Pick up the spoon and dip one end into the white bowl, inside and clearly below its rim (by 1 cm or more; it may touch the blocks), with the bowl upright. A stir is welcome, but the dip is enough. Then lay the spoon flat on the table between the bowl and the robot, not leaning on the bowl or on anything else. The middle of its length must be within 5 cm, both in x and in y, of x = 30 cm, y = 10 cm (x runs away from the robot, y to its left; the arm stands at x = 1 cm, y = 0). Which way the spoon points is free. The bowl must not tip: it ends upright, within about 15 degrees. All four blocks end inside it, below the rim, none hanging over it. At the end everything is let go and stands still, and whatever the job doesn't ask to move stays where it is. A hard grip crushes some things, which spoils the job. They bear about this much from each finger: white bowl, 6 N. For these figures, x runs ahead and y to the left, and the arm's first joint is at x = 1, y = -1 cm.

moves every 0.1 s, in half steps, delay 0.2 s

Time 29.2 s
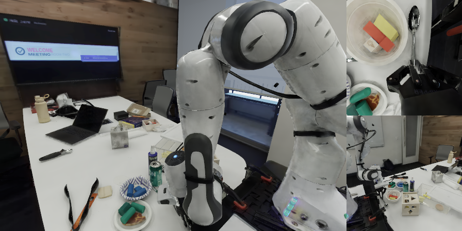C520 R519663370517597515568499426018e532494341

R495498507
R495498505
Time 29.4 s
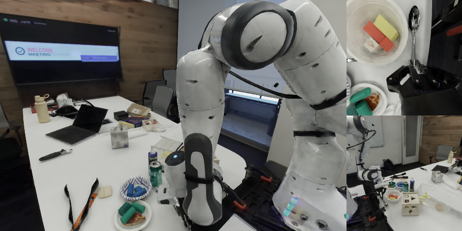C520 R519663370517597515567499426018e532494341

R496500502
hold
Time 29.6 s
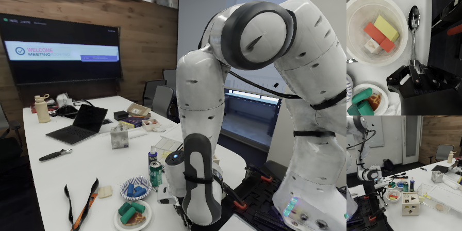C520 R518663370517597515566500425018e532494341

hold
hold
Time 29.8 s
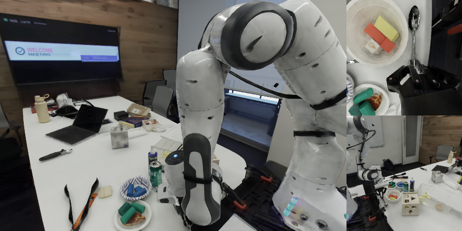C520 R518663370516598515566500425018e532494341

hold
hold
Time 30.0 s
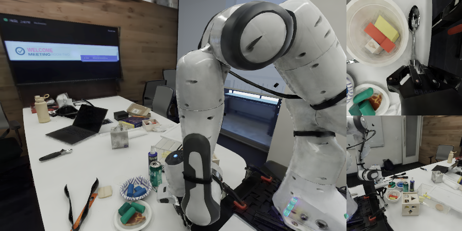C520 R518663370516598515566500425018e532494341

hold
hold
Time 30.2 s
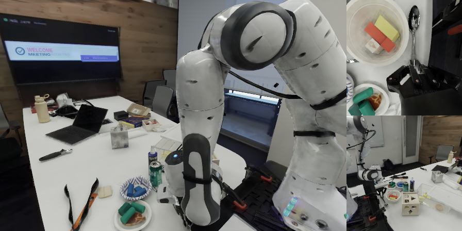C520 R518663370516598515566500425018e531495341

R500496500500500500517
R500492500500500500517
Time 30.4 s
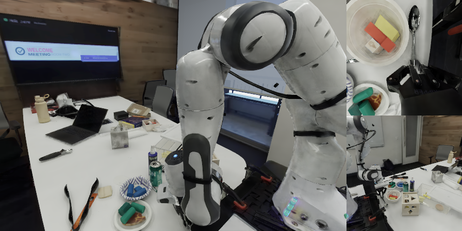C520 R518663370516598515567500425018e531495341

R500476500500500500517
R500458498500502500509
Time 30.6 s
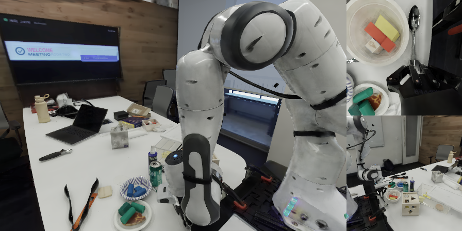C520 R518663370516598515567500425022e531495341

R495424495
R495392491
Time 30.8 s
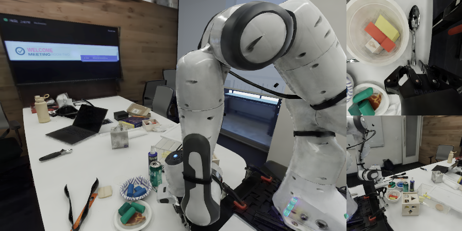C520 R518663370516598515567500425035e532494341

R500380486
R506378481
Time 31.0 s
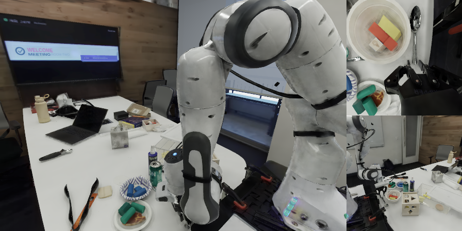C520 R516660371515598516567502426035e533492339

R516402482495504495500
R522426485495504495500
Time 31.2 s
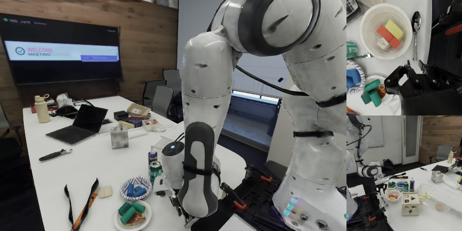C520 R514653371514598517567503426035e537486337

R525452491497504494500
R524470495497504494500
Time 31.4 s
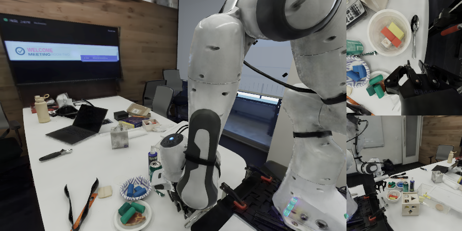C520 R513646370514598516568502426035e542481335

R522480497499504496500
R520484497
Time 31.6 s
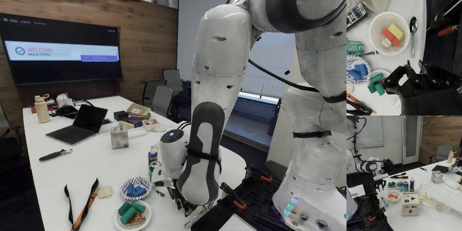C520 R513644369515598516567502426035e544479335

R520484497
R518484498
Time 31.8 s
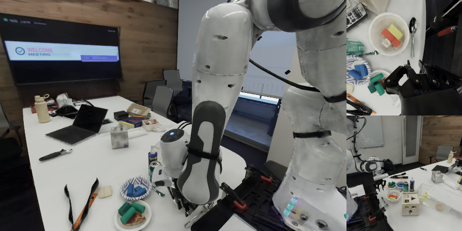C520 R514644369515598516567502426035e544478335

R514484496
R509486495
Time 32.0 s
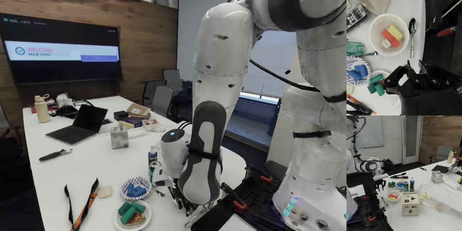C520 R515643369515598516567502426035e545478335

R506490497
R502496498
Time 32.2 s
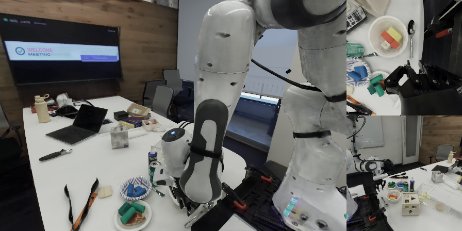C520 R516643369516597516567501425035e546477335

hold
hold
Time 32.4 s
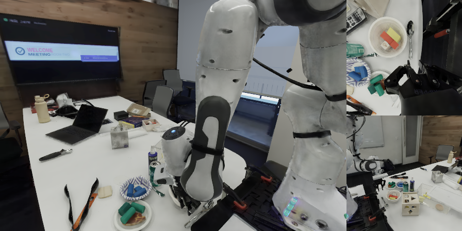C520 R516641369516598515566501425035e547476335

R498504502
R498504502
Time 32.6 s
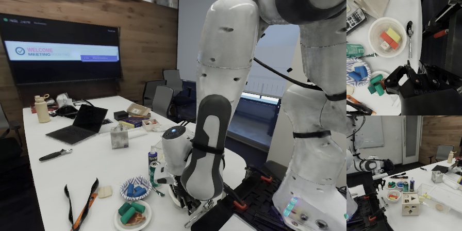C520 R516641368516598515566500425035e547476335

R498504502
R498504502
R498504502
R498504502
R498504502
R498504502
R498504502
R498504502
R498504502
R496502501
R496502501
hold
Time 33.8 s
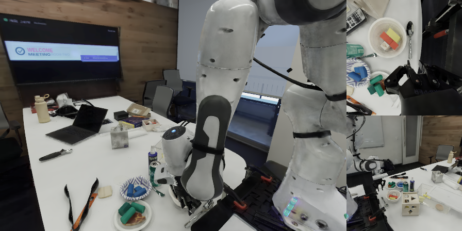C520 R516641369517597515566500425035e547476335

hold
hold
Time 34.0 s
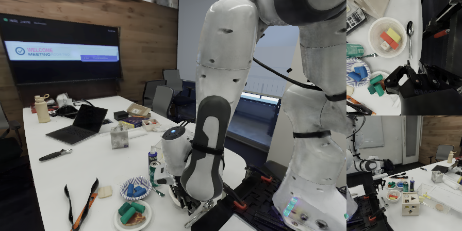C520 R516642369517597515566500425035e547476335

hold
hold
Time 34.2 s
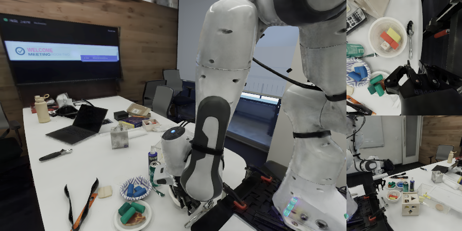C520 R516642369517597515566501425035e546476335

done
